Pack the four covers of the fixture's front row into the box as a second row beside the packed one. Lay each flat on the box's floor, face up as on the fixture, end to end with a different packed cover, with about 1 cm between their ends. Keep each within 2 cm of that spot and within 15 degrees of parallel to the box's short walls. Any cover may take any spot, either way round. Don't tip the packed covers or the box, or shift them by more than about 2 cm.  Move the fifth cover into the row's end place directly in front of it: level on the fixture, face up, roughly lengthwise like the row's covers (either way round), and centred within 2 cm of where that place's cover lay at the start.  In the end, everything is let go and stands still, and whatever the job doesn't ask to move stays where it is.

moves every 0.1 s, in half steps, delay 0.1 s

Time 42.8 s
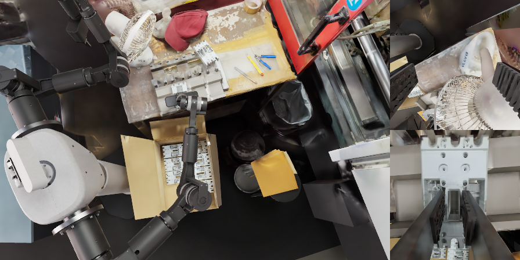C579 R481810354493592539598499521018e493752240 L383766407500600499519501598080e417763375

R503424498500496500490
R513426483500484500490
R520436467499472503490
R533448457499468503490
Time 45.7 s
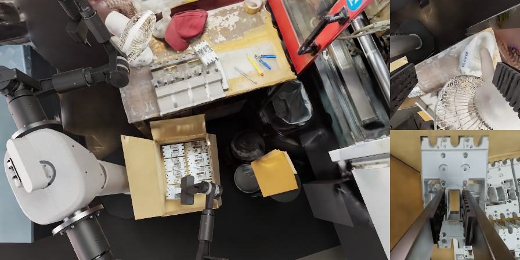C579 R476880236457590489501512599018e510793162 L383766407500600499519501598080e417763375

hold
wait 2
R499526498505496497490e495506496
R496580498516484488490e488520491
R490614492521474485490e479530489
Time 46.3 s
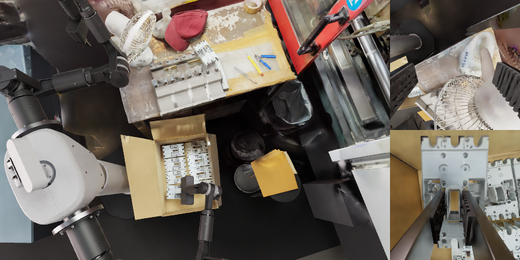C579 R477887237462592493496505600018e509795161 L383766407500600499519501598080e417763375

R483592487514478489490e481526492
R488542491504490495490e491514496
R493510497
hold
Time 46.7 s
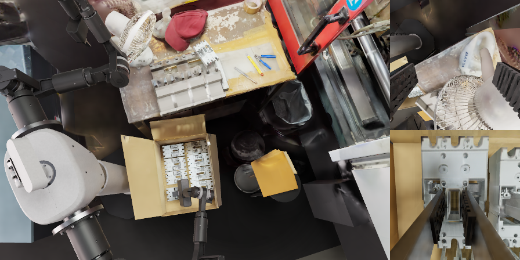C579 R475899235467594495486500599018e506798160 L383766407500600499519501598080e417763375

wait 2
R503502505
R503506510
R503508512503500501490
R502508511
